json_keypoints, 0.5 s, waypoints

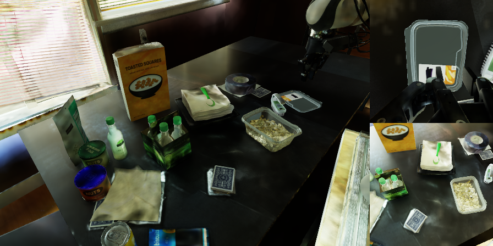R 296 -457 136, 0 -3 -100, 52 85 -3, 32. Camera 203 501 549, 49 -63 -60, -81 -58 -5
{"arm": {"points": [296.4, -452.9, 256.3, 282.4, -479.0, 137.1, 309.5, -434.6, 135.5]}}

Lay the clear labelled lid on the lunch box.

{"arm": {"points": [297.3, -548.1, 171.9, 281.6, -572.0, 51.8, 312.7, -523.3, 52.0]}}
